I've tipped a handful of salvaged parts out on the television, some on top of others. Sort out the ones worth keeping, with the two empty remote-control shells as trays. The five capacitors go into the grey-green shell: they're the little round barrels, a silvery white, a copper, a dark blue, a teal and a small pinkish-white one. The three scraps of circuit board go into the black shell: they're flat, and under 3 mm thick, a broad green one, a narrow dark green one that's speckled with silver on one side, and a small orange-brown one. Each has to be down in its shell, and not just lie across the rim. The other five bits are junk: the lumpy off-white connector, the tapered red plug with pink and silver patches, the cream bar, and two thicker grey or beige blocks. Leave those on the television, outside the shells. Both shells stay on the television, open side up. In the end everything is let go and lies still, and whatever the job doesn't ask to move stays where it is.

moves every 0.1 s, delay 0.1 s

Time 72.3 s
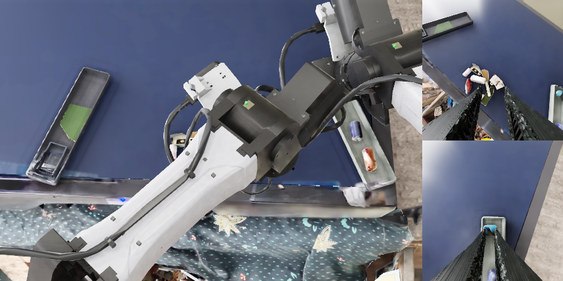C560 R534702393487586549596498529016 L493692368466573559580490559040

R503508502 L494510499499499506500
R503508502 L496509499499499505500
R503508502 L497507499499500503500
R502507501 L498506498
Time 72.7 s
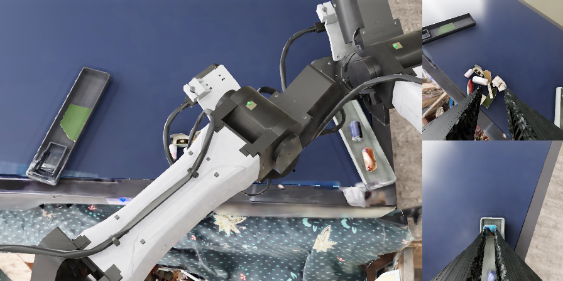C560 R534703394487586549596498528016 L492693368463572559580493560040

R500504500 L499504498
L499504499
L500502499
hold
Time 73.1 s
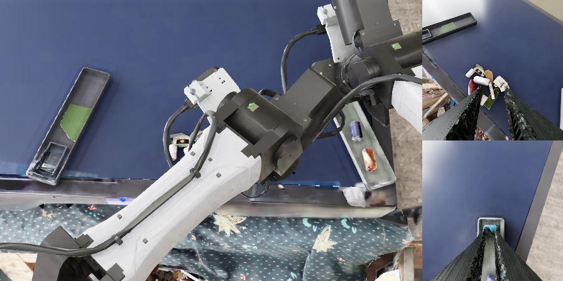C560 R535704394488586549596498528016 L492695367462572558580494560040

hold
L502498501
L501497501
L501497501
L501497501
L501497501
L501497501
L501498501
R500499500500500500514 L501498501
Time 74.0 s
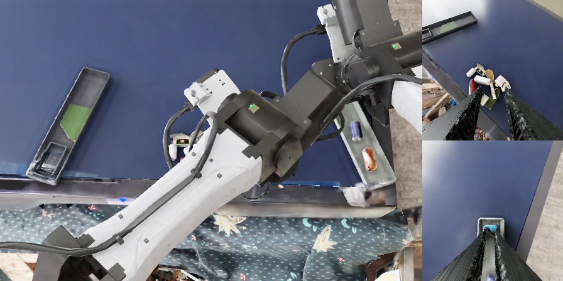C560 R535704394488586549596498528016 L491695367462572557580495560040

R500499500500500500508 L501498500
L500498500
L500498500
L500498500
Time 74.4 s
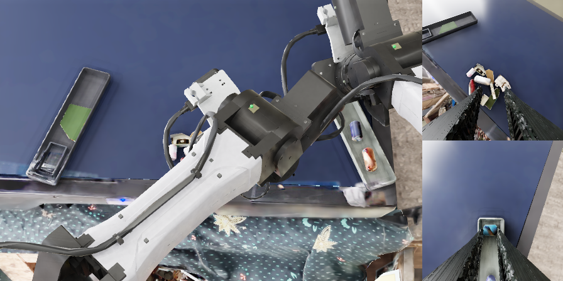C560 R535704394488586549596498528024 L491695367462572557580495560040

L500498500
L500498500
R500484499503500501500 L501498500
R501469498505500502500
R501462497507500503500 L500498500
R501447496510500504500
R501433495512500504500
R501430495513500505500
R501443495511500504500
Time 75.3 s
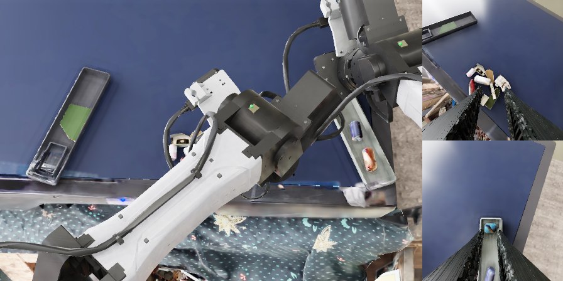C560 R534696394486583554596498528024 L491695367462572557580495560040

R502458495508500503500
R511473493505500502500 L501509499498500501495
R519481492503500501500 L501517498497500503495
R524484491 L502524498496500504492
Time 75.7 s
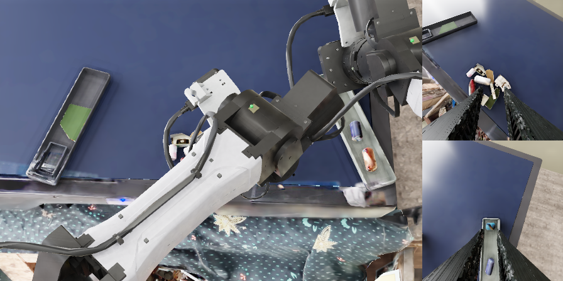C560 R536693392486583555596498528024 L491695367462572557580495560036

R519480495504500502500 L502524498496500504492
R515478496505499502500 L501527498495500504492
R510477496506498502500 L501530499495500505494
R510478495506498502500 L500532499494500505500
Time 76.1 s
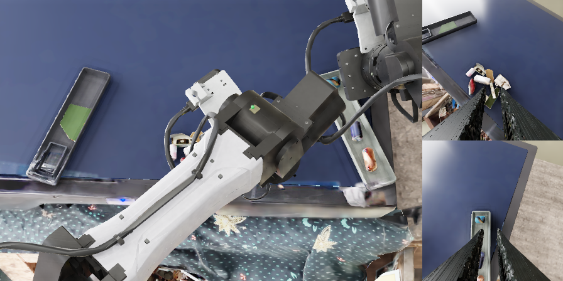C560 R542695391487584553597498526024 L492695367462572557580496559025

R511477496506498502500 L500533499494500505500
R511476498507498502500 L500532499495500505500
R510477497507498502500 L500531499495500505500
R509478497506498502500 L501530499495500505500
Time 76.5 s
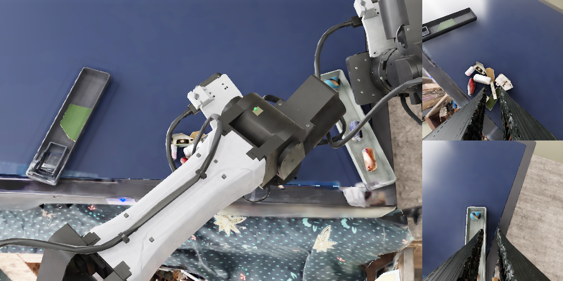C560 R545696390488584552596498526024 L492698367461573556580498559024

R507477498506498502500 L501529499495500505500
R505476499507498503500 L501527499495500504500
R503476498507498502500 L501524499496500504500
R502476498506498502500 L501522499496500503500
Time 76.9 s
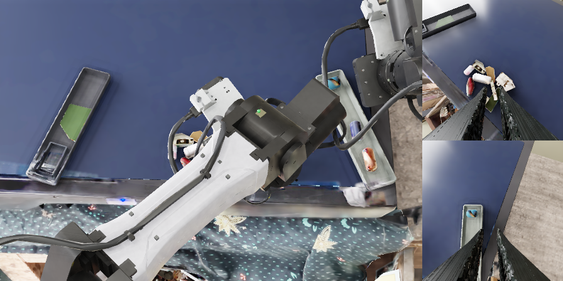C560 R547696390487585552596498527024 L492700367460573556581499559024

R501474499507499502500 L501521499496500503500
R501474499507499502500 L501521499496500503500
R501474499507499502500 L501521499496500503500
R501476500506499502500 L501519499497500503500
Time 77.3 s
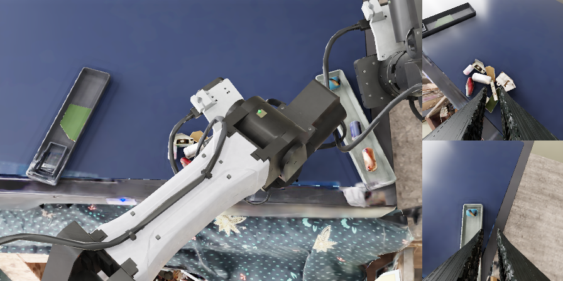C560 R547694389487583553596498527024 L492703367459573554581501559024

R501484501504499502500 L501511500
R501496501 L501503500
R500503500
R499505500
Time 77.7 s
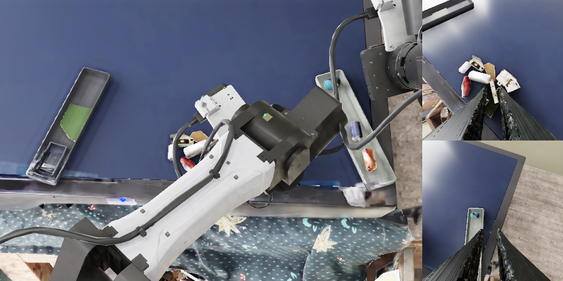C560 R547689389485581557596499528024 L492705367458573554581503559024

R499505500
R499505500
R499505500
R499505500
R500504500
R500504500
R499504500
R500504500 L500501500500500500495
R500504500 L500500500500500500495
R500504500 L500501500500500500492
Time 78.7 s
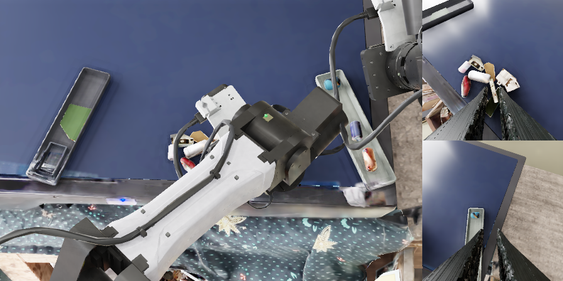C560 R547689389484581557596499528024 L492705367458573554581503559019

R500504500 L499500500500500500492
R499504500 L499500500500499500492
R500504500 L499500500500499500494
R500504500 L499500500500500500495
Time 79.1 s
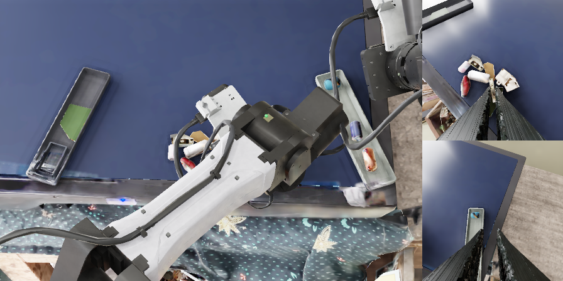C560 R547689389484581557596499528024 L492706367458573554581503559007

R500504500 L499499500500500500495
R500503500 L499499500500500500495
R500502499
R500501499
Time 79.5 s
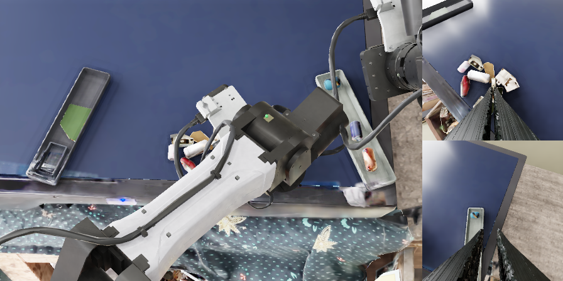C560 R547690390485581557596499528024 L492706367458573554581503559005

L499500499500500500506
L498477498504500496500
L497454497508500492500
L495432496511500489500
L496411496515500485500
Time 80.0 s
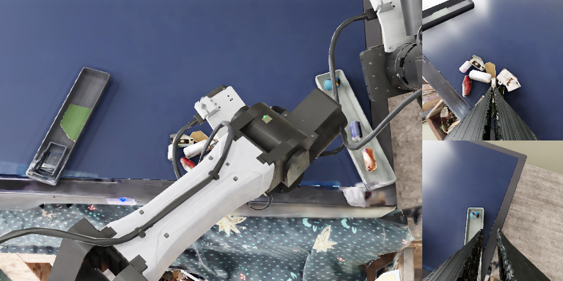C560 R547690390485581557596499528024 L492704366459573554581502559005

L496423497513500487500
L497446498510500491500
L498469498505500495500
L504484498503507498500
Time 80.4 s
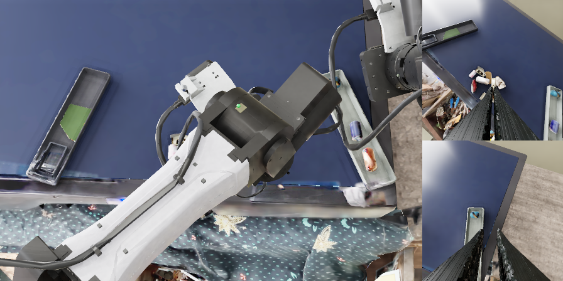C560 R547690389485581556596499528024 L491687366466571562580488559005

L511487497503514500500
L516489496503521501500
L523482498505525499500
L527478500507527498500
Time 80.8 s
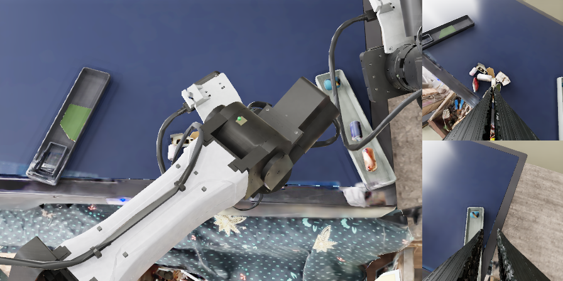C560 R547690389485581556596499528024 L493693363470572562588496547005

L529477503508528497500
L530484504507528498500
L531491504506528499500
L527498505504524500500
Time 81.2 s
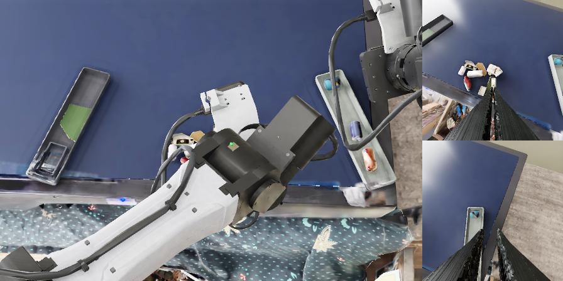C560 R547690389485581556596499528024 L498696362483572567596498527005

L523499505503518499500
L520497506503513498500
L517498506503510498500
L513499504502508499500
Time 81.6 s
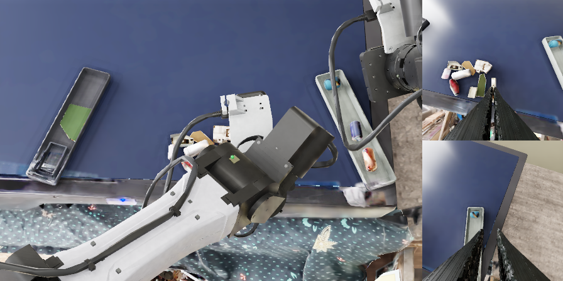C560 R547690389485581556596499528024 L502700362492573568599501511005

L510503503501506499500
L509505503501504500500
L508508503500503500500
L507509503
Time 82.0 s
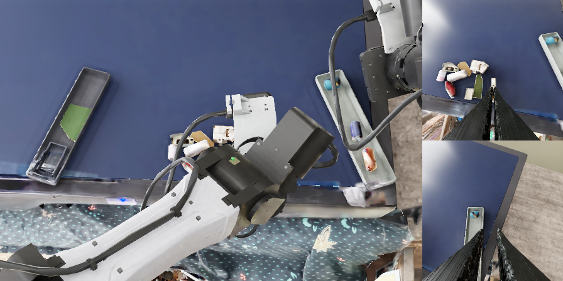C560 R547690389485581556596499528024 L503702362493573568600502508005

L507508503500503500500
L507507503
L507507503500503500500
L507505503
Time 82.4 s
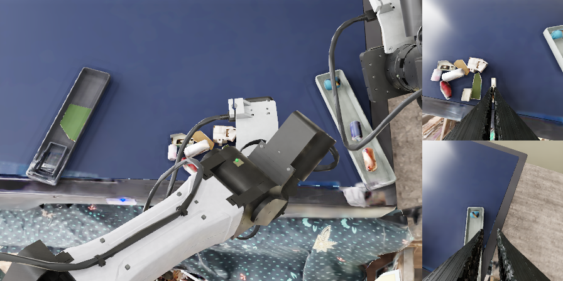C560 R547690389485581556596499528024 L503705362492574567600504507005

L507503503
L507499503
L507497503502502498500
L507497503502502498500
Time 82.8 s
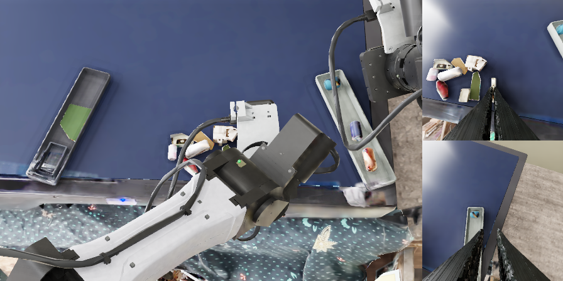C560 R547690389485581556596499528024 L503706362492575566600505507005

L507497503502502498500
L506497503
L505498502
L503498501
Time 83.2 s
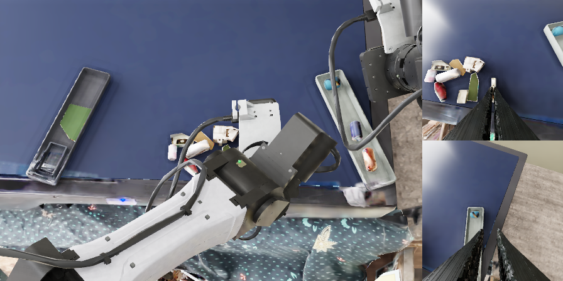C560 R547690389485581556596499528024 L504706362493574567600503506005

L502499501
hold
hold
hold
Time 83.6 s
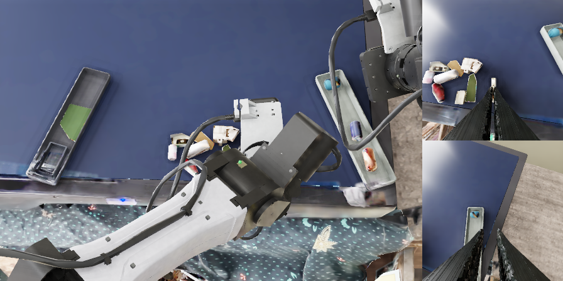C560 R547690389485581556596499528024 L505705363494574567600503505005

L500500500500500500514
L500500500500500500510
L500500500500500500505
hold
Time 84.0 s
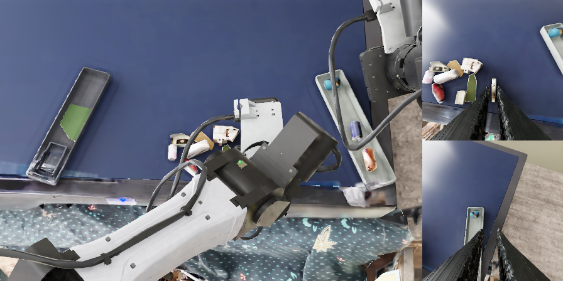C560 R547690389485581556596499528024 L505705363494574567600503505015

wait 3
L498478499503500497500
L497457498506500493500
L496436496510500490500
L495416495513500486500
L494426496512500488500
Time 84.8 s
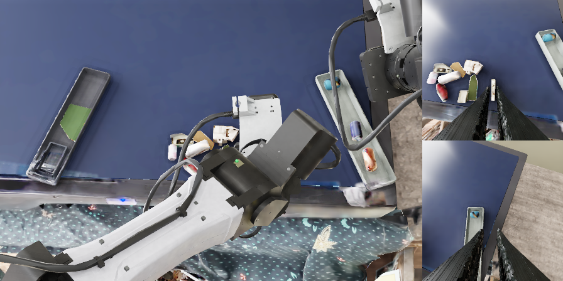C560 R547690389485581556596499528024 L505697363498571571600498505015

L495449496508500492500
L496474497504500496500
L490491500495501499510
L483497501487503500510
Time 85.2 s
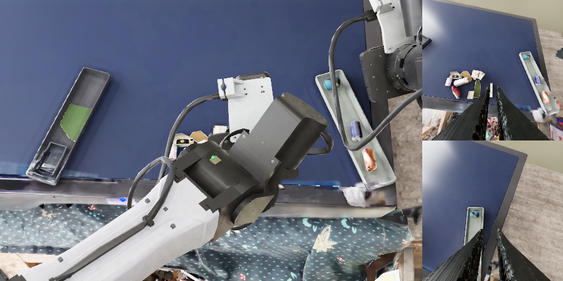C560 R547690389485581556596499528024 L505688362502567574600491504019

L478501503482504501517
L474508504479503502512
L476515500480503504506
L482520494482504505509
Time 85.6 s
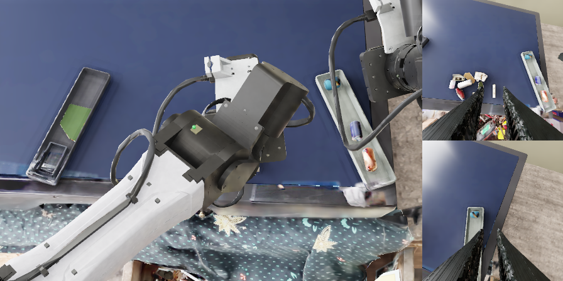C560 R547690389485581556596499528024 L500687366505577564600491503035

L486517491485504504509
L488512493487503503505
L487508496490501502500
L487506498491500502500
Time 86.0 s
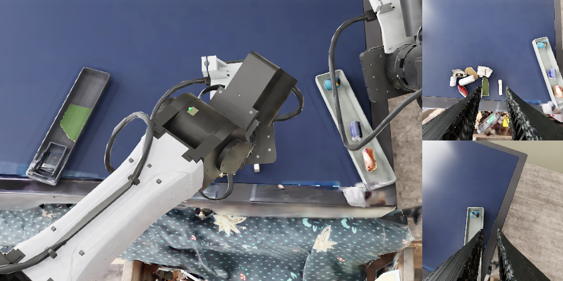C560 R547690389485581556596499528024 L499692364505583555600494500044

L486507498491500502500
L487506499491500502500
L488504499493500502500
L489502497494500502500
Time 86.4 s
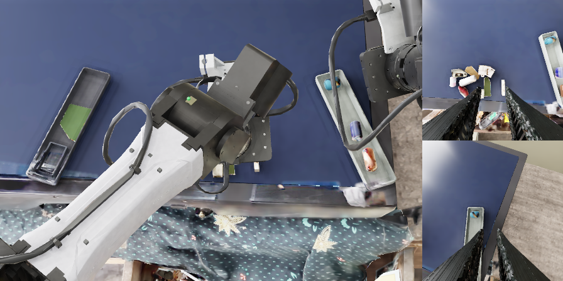C560 R547690389485581556596499528024 L498695365505587550600495500044

L490499496496500502500
L491497497497499501500
L491497498497499501500
L491497499
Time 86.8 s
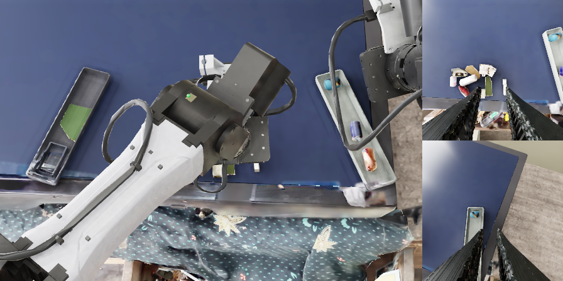C560 R547690389485581556596499528024 L497695364504588548600495499044

L492498499
L494500499
L497502498
hold
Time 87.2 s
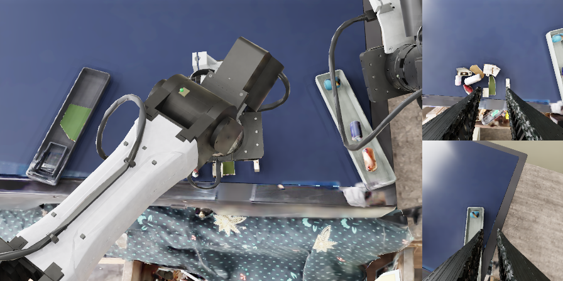C560 R547690389485581556596499528024 L495695364503589546600496501044

hold
hold
hold
L500510504499498501495
L499519506497496502495
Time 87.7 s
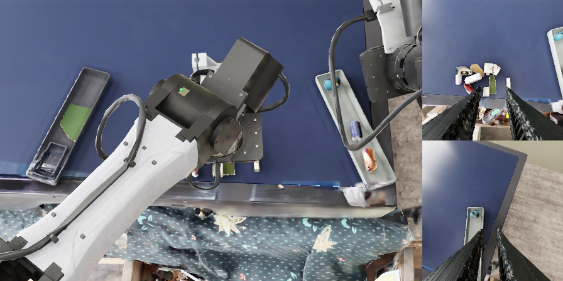C560 R547690389485581556596499528024 L495695364503589545600496500042

L499524508496494503492
L497518505497494502492
L496512503498494502492
L496507502499495501500
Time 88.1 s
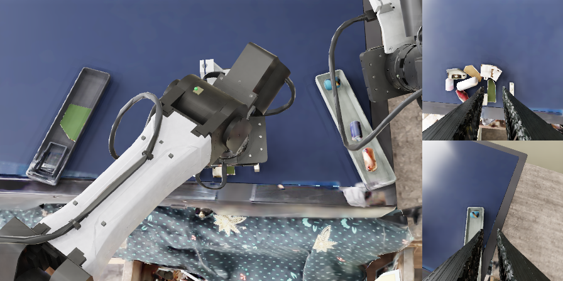C560 R547690389485581556596499528024 L496702366500591541600500502031

L496508502499495502500
L496511502498496502500
L496511502498496502500
L496508502499496501500
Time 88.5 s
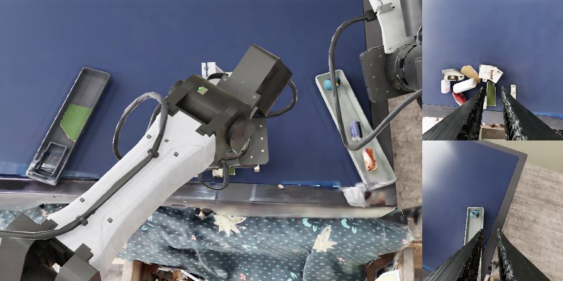C560 R547690389485581556596499528024 L496705366498592539600501502030

L496507501500496501500
L496507501500496501500
L496508501499496501500
L495508500499496502500
L495507500499496502500
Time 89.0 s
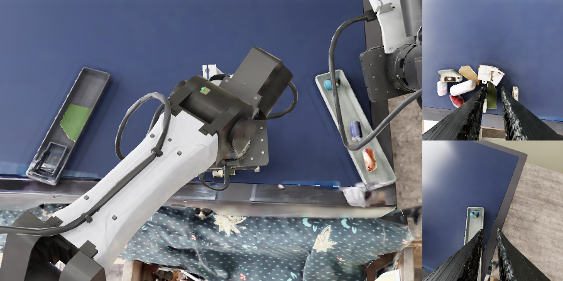C560 R547690389485581556596499528024 L496706366498592539600501502030

L496506500499496501500
L496506501500496501500
L496506501500496501500
L496506501500496501500
L496506500499497502500
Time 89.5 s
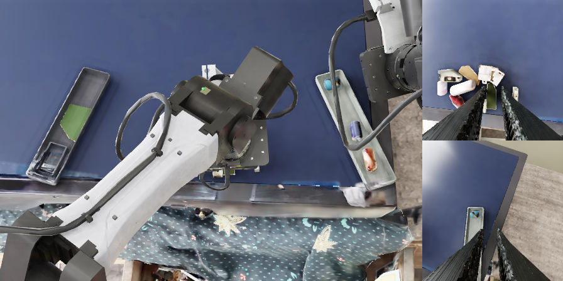C560 R547690389485581556596499528024 L496706366498592539600501504029

L496506500
L497506500
L497506499
L498506498
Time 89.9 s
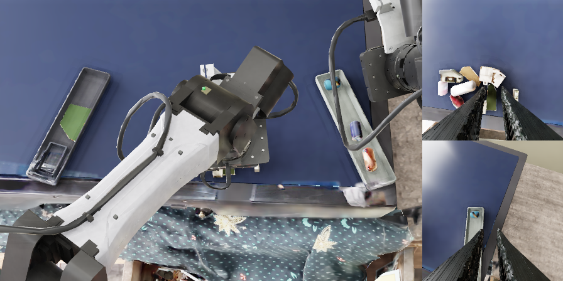C560 R547690389485581556596499528024 L496706367497592539600501506029

L498506498
L498506498
L498505498
L498505498
L498505498
L498505498
L498505498
L498503498499500501495
L498501498499500501495
L499501498499500501492
L500501498499501500492
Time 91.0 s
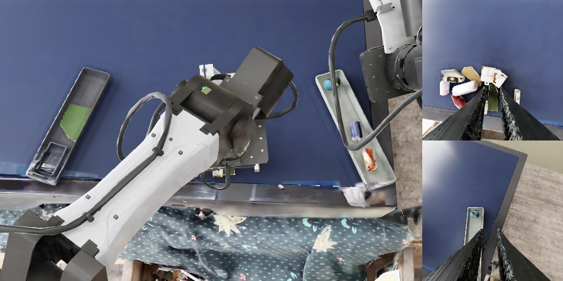C560 R547690389485581556596499528024 L495706367495592540600503506023

L501501498499501499492
L502501498498501499492
L502501498498501499493
L503501498498501499493
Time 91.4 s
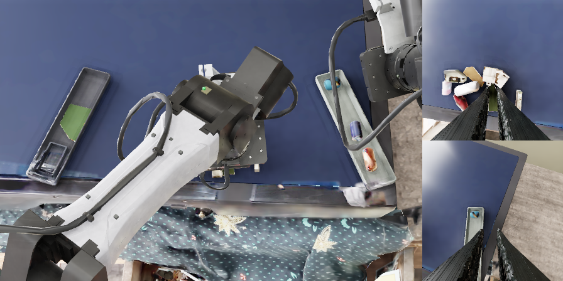C560 R547690389485581556596499528024 L494707367494592540600504507015

L503501498499501498495
L503501498499501498495
L502501498499501499506
L502501498
